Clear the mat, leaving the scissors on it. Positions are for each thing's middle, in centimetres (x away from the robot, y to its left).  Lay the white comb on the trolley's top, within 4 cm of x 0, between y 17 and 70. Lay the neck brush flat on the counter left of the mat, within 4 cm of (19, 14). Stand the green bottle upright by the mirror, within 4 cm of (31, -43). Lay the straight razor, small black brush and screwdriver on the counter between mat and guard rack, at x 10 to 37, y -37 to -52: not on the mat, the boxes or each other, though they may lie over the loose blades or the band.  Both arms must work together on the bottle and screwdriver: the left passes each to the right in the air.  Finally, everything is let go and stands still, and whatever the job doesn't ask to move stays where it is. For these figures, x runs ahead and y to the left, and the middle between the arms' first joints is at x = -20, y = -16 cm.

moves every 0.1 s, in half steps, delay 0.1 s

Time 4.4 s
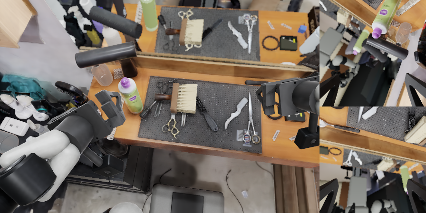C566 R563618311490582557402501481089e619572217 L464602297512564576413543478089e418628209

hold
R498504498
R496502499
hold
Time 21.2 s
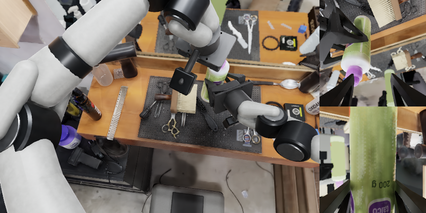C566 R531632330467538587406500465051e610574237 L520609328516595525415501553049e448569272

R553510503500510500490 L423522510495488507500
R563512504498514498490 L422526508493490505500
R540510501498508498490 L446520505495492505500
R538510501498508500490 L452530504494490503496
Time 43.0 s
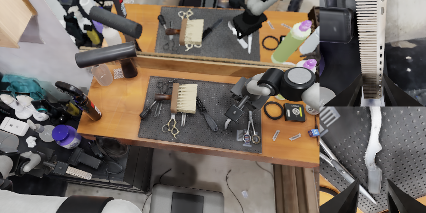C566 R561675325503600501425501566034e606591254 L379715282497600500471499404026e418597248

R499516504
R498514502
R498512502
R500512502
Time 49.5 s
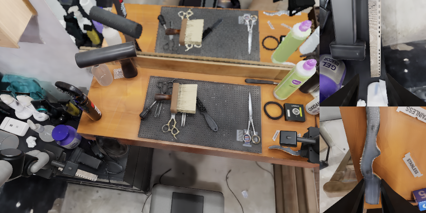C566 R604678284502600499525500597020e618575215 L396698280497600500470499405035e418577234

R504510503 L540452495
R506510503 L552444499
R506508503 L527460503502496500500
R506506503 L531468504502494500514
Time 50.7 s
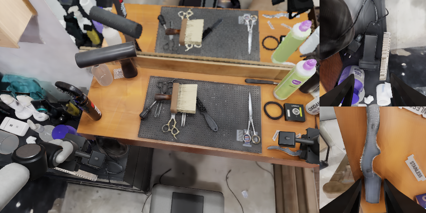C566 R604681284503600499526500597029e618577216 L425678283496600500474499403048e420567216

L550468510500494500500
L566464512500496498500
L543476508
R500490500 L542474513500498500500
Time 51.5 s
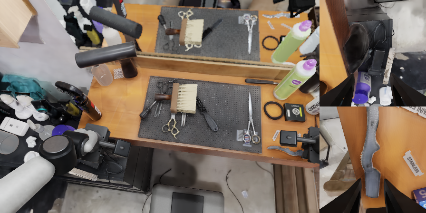C566 R605679284503600499526500597029e618576216 L444668287496600500479499402048e421567216

R500458500 L547488534500496500500
R502448502 L564486546500498500500
R502462502 L564494546
R502476504 L559498551498500498500
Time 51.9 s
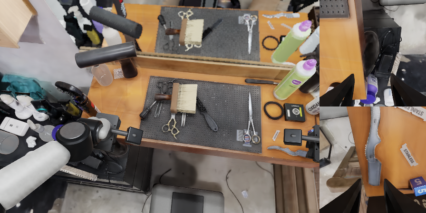C566 R605672284503600498526501597029e617573212 L454664296496600502482501402048e421568226

R498484502 L551504550
R498488502 L532504532496498501500
R498490502 L537504534498496500500
R498494500 L542504543
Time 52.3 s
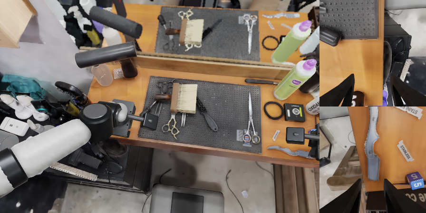C566 R605670284504600498526501597029e616572211 L463664305496600501483501402048e422571240

R498494500 L552502556498498498500
R498494502 L538504531
R498496502 L534504532498498498500
R500496502 L540504543498494500500
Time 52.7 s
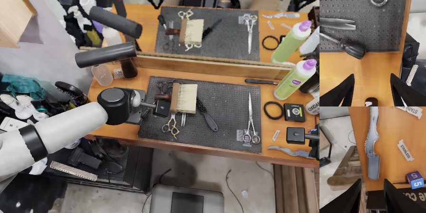C566 R605669284504600498526501597029e616571211 L472664314497600501484501401048e426574251

L552502556
L543502533
L536504528496498499500
L531504534
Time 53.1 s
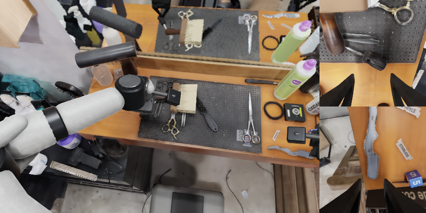C566 R605669284504600498526501597029e616571211 L480664322497600501486501401048e430578260

L535502538
L534502526
L523502521498498500500
L510502513
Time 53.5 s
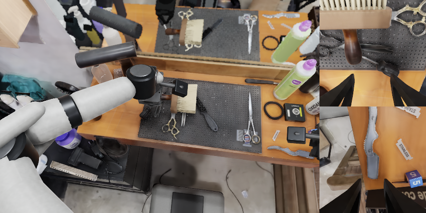C566 R605669284504600498526501597029e616571211 L486665329498600500487500401048e435580266

L510500513
L508500513500496500500
L510500515
L510502513
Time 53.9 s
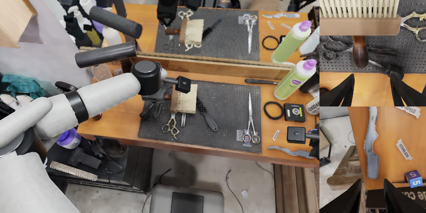C566 R605669284504600498526501597029e616571211 L488665331498600500488499401048e437582269

L508500513
L508498513
L506500511
L503500508
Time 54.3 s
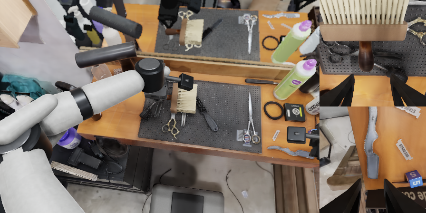C566 R605669284504600498526501597029e616571211 L490665333498600500488500401048e438582270

hold
L499500504
L497500504
L496500502
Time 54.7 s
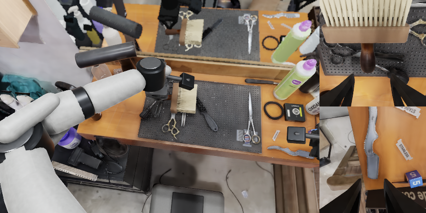C566 R605669284504600498526501597029e616571211 L490665333498600500489500401048e439583271

hold
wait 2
L501512506
L501526510
L505544507
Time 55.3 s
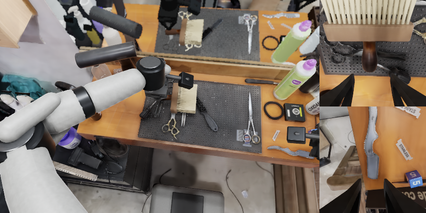C566 R605669284504600498526501597029e616571211 L490666334497600499490499401048e439584272

L507552505
L506544503
L504534501
L504520501
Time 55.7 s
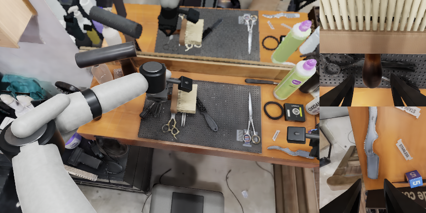C566 R605669284504600498526501597029e616571211 L490674335497600499491499400048e441589274

L504514501
L504506501502504498460
L504504501502504498460
L504502501502504498465
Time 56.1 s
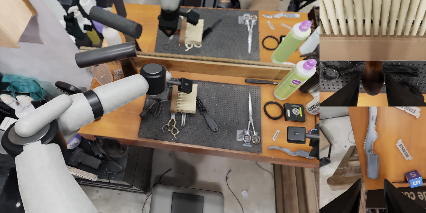C566 R605669284504600498526501597029e616571211 L490676335498600499490499400030e441590274

L504502501502502498475
L504502499502502498475
L502502498500502500475
L502484500
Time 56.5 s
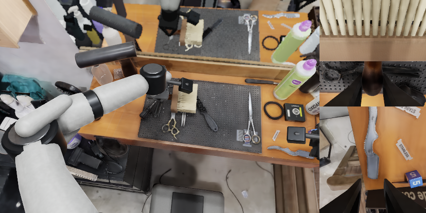C566 R605669284504600498526501597029e616571211 L490676336498600500489500401026e441590274

L504466498
L502446498
L502432500
L500450502
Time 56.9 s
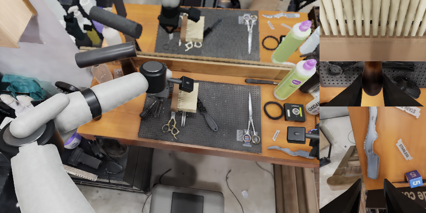C566 R605669284504600498526501597029e616571211 L491671335498600500488499401026e440587273

L500472500
L501488496
L499492496
L502492498
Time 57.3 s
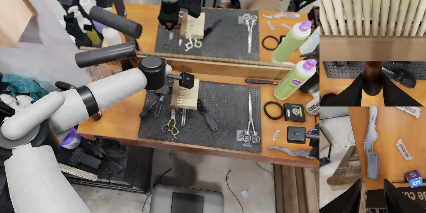C566 R605669284504600498526501597029e616571211 L491667336498600500488500401026e440584272

L502492498
L501492496
L500494498
L500496500
hold
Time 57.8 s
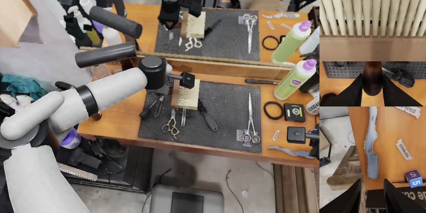C566 R605669284504600498526501597029e616571211 L491666335498600500488499401026e440584272

hold
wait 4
R492500503500494500506 L494498501500506500490
R487498506502488500506 L488498502500512500490
R475496511502476500500 L474498503502524500490
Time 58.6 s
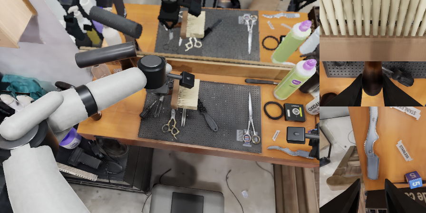C566 R604669284503600499524500597033e616571211 L491666335498600499486499401026e440584272

R466494515502468500500 L462498505502534502490
R458494518502462498500 L450496504502538504490
R454496518500460498500 L450498504502538504490
R454496518500460498500 L446498507502538504490
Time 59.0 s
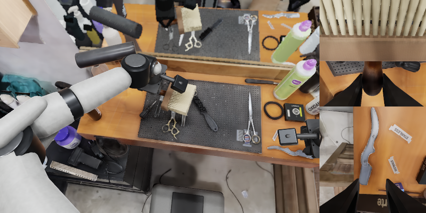C566 R598667288504600502501498600034e616571212 L485664336499600501463501407026e436581268

R456494520502460498500 L446498505502538504490
R456494520502458498500 L448500505502538504490
R456494520502458500500 L450500504502540504490
R456494520502460500500 L452498506502540504490
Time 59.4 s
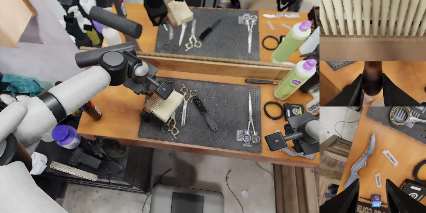C566 R589666291504600503472498596034e616572216 L476663337498600503438501421026e432580264

R459492524502462498500 L452500506502540502490
R459492524502460498500 L456506506502538502490
R461494523502460498500 L456508504502538502490
R461494523504460498500 L460514501502540500490
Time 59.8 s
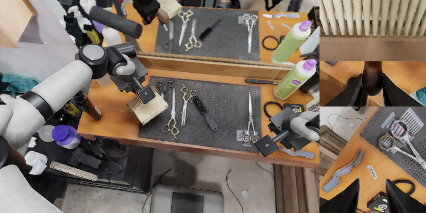C566 R580664295503600505448497585034e616573220 L468661339497600506421501439026e430579262

R459494524504460498500 L462518501502540500490
R458494522502460498500 L462524501500540502490
R459494524502462498500 L466526500500540502490
R457498524502462498500 L468526500500540500490
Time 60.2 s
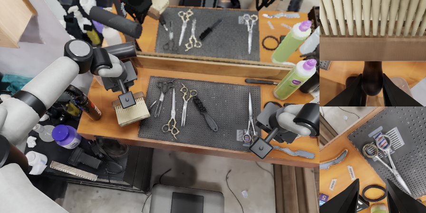C566 R570662299502600508424496564034e615574227 L459663340497600509406500467026e430582263

R454502522502460498500 L475528495498542500490
R452508522502460498500 L475532495498536500490
R449512523500460498500 L479536495498530500490e493538509
R445514525500460500500 L489544491498520500490e493538507
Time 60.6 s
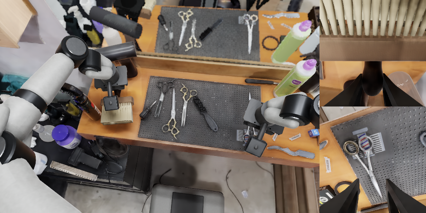C566 R561661304501599511408497540034e613577235 L453667342498599512400499492026e430586265

R443512526502460500500e487536554 L496552486496510499490
R445514523502460500500e483538553 L502548484494506499490
R444518521500460500500 L501540490
R444518521500462500500 L505528495
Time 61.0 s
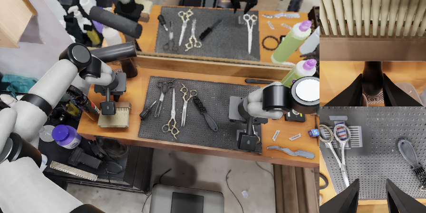C566 R551662310500599513401498512034e610582246 L451675340498599510400498499026e429591266

R439512524500460500500 L504518498
R439510524500460500500 L500510498500500498520
R439512524500460502500 L499510496500500498520
R459512511500476502500 L499508496500500498518
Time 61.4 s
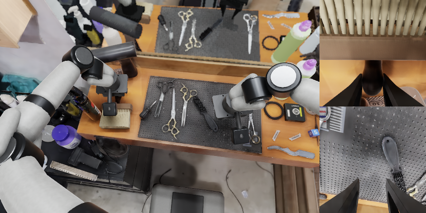C566 R542664314499599513401500487034e604587255 L452676340499599510400499500026e429592266

R465512509500480502500 L501508496
R467510512500478502500 L501508496
R461510513498476502500 L501508496
R470508504498484502500 L501506496
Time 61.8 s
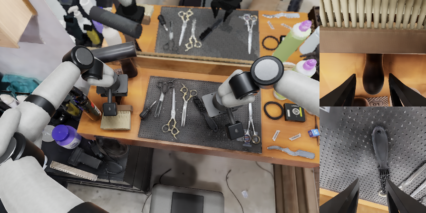C566 R535665318496599514406501467034e598591261 L452677340500599510400500500044e429593266

R478508503498488502500
R480506505498488502500
R483508508498490502500
R478508503498490502500
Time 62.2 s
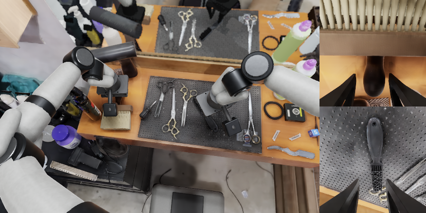C566 R531666319495599513409501459034e595593265 L452677340500599510400500500044e429593266

R480508503498490502500
R486506502498492502500
R488506502498494502500
R488508502498494500500
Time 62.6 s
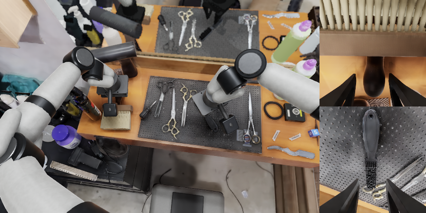C566 R528666320494599513412501453034e592595267 L452677340500599510400500500044e429593266

R490506499
R492504499
R496504499
R496504499
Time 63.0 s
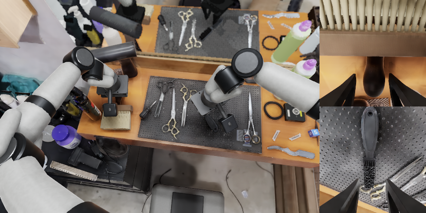C566 R527666321495599513413502451034e591595267 L452677340500599510400500500044e429593266

R498504498
R498504498
R498504498
hold
hold
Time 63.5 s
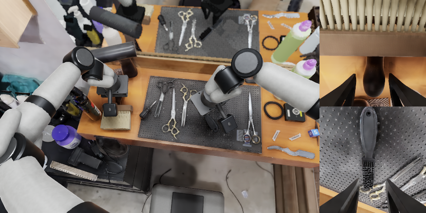C566 R527667321494599512413501451034e591596268 L452677340500599510400500500044e429593266

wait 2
R503512508 L500486500
R504524516500504500500 L500474500
R502540514 L502450498
R497546510 L505428493
R495538507 L521434475
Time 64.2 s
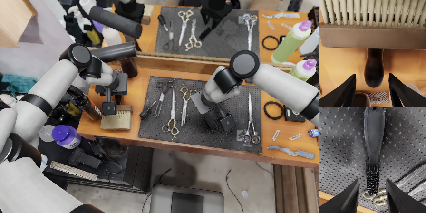C566 R528672323494599513412501452034e590600269 L453672340501599510400501499044e429590265

R496528502 L533450459
R496514501 L526472468
R498508500 L526484468500506502493
R500504500 L535492457502512502493
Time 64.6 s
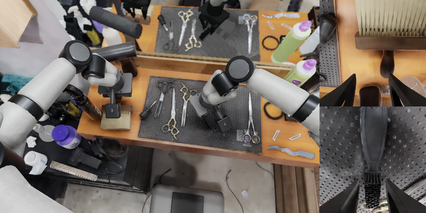C566 R527677324494599512412501453034e589604269 L459664333501599510400500501043e427583261

R500502500 L533494461502512500500
R500500500500500500465 L521498475504518499500
R500500502500500500465 L516502480506528499500
R500500500500500500480 L527508472506538499500
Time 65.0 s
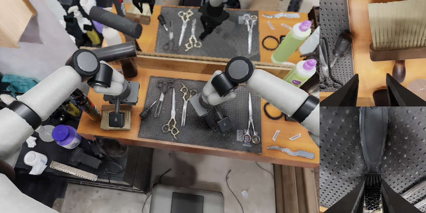C566 R527678324494599512412501453019e589604269 L465664327502599513401500513037e425581257

R500500500500500500482 L524512469504540499500
R500500500500500502482 L520512469504540498500
R500500500500500500482 L518512469504540498500
R502484498 L518512471502536500500
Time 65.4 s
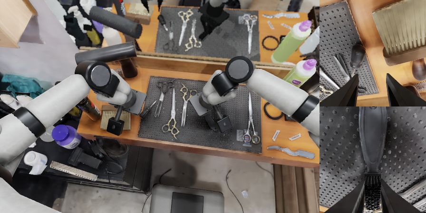C566 R527678324494599512412500453019e589604269 L471665322508598517409501541037e423583256

R501472496 L515510474500528500500
R504470501 L508506483500520500500
R506474501 L501504490500510502500
R504478498 L499502494500504502500
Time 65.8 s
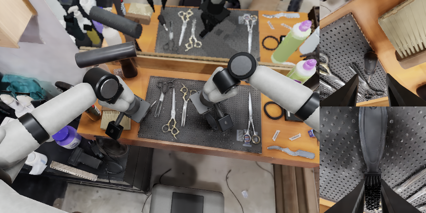C566 R527674324493599512412500453019e589602269 L474667318512598516418501557037e422584255

R504480499 L499500496500504502500
R504482499 L498502496
R506484497 L499502496500504500500
R504482498 L499502496
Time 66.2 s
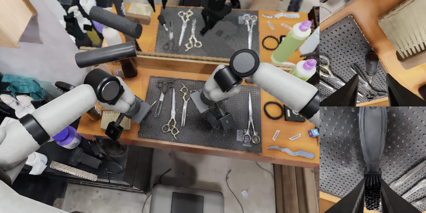C566 R527671324493599512412500453019e590599269 L474667318512598517419500559037e422584255

R504484499 L498500496
R502490502
R502494500
R504496499
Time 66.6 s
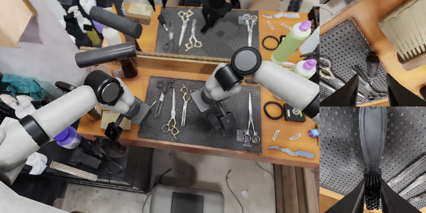C566 R528669324493599512412500453019e590597268 L474668317512598516420500559037e422584254

R504496499
hold
hold
hold
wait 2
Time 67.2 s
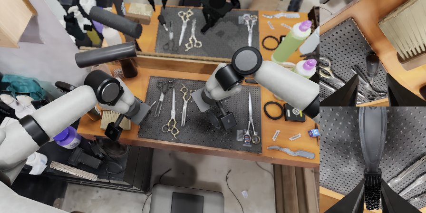C566 R528668323494599512412500453019e590597268 L474668317512598517420500559037e422584254

hold
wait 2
R506500499500506500490
R514498496500512500490
R531498492500524500490
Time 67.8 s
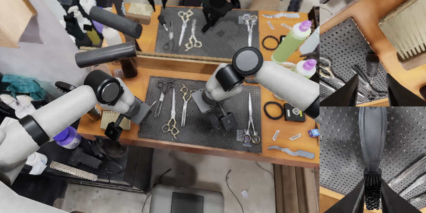C566 R528668323494599512411500454019e590597268 L474668317512598517420500559037e422584254

R545496488502534500490
R555496487502538500490
R559494486500540500490
R557494487500542500490
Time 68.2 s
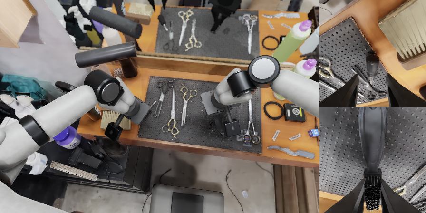C566 R536668320497599514403500477019e598592261 L474668317512598517420500559037e422584254

R557494487500542498490
R556494485500540498490
R556494485502540500490
R556494485502540500490
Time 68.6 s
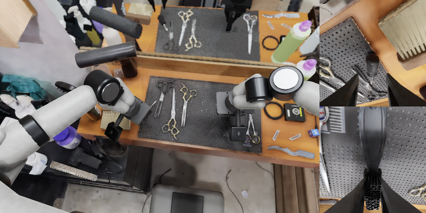C566 R547667316501599514400500506019e606587253 L474668317512598517420500559037e422584254

R556496483500540500490
R556494485500542500490
R556494485500542500490
R555496485500540498490
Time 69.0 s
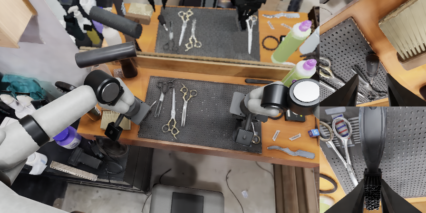C566 R558666313504599513406500534019e611583244 L474668317512598517420500559037e422584254

R554496483500540498490
R552494483500540500490
R554494483502540500490
R555494485502540500490
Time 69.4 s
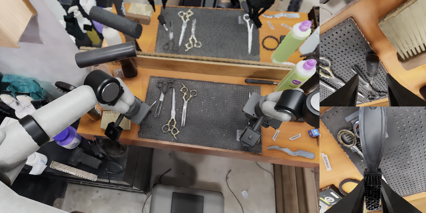C566 R568665309508599511419500559019e614580236 L474668317512598517420500559037e422584254

R552498481500540500490
R550500483500542500490
R546504482500540500490
R544508482500540500490
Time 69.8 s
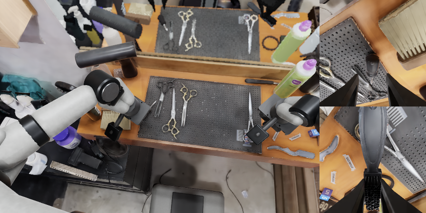C566 R578665305511599508440500580019e616577230 L474668317512598517420500559037e422584254

R542510482500540500490
R540512483500540500490
R540514483500540500490
R538514483502538500490
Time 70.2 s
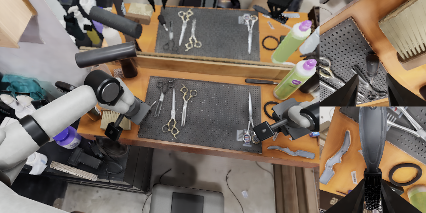C566 R587666302514599504466501594019e616577226 L474668317512598517420500559037e422584254

R538516481502538500490
R538516481500540502490
R540516483500540502490
R540516485502540500490
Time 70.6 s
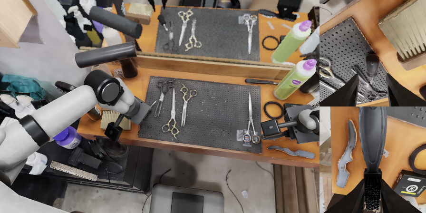C566 R593668298514599501490501599019e617577224 L474668317512598517420500559037e422584254

R540516485502538500490
R533522490502530500490 L505512507500504500500
R528528494502524500490 L510524513500506500500
R518534498502514500490 L514540514498506500500
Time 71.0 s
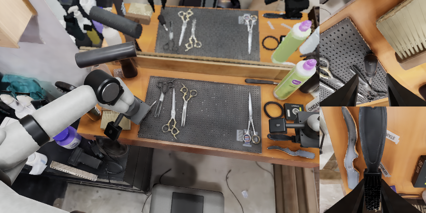C566 R600672293513599497517501599019e618578223 L474668318512598517420499560037e422585255

R508534503 L516552512
R503528506 L511544509
R501522506 L511534505
R503512506 L507520505
